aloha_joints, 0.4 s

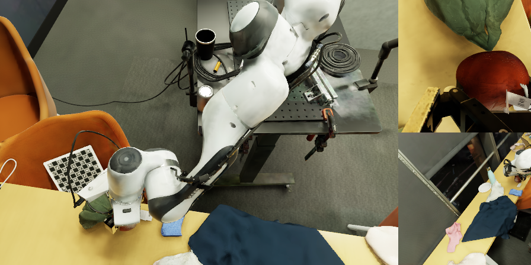R joints -10 92 -46 -60 78 146 -129, 595 -505 44, 23 -23 -95, -81 50 -31, 71. Camera 717 -258 899, -46 -2 -89, -3 100 -1
[-0.179, 1.609, -0.798, -1.055, 1.358, 2.548, -2.258, 0.81]

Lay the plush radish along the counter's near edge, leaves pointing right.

[-0.196, 1.640, -0.835, -1.032, 1.560, 2.543, -2.627, 0.37]
